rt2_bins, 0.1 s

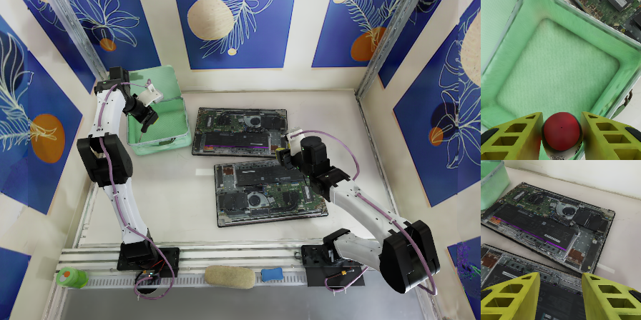R 326 -160 183, 78 35 -51, 41 -91 0, 34. L 503 335 160, 36 -22 -90, -70 -70 -11, 31. Camera -164 -9 951, 50 0 -86, -2 -100 -1

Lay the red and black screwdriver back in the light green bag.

0 128 128 128 128 128 128 158 128 128 126 128 128 128 255
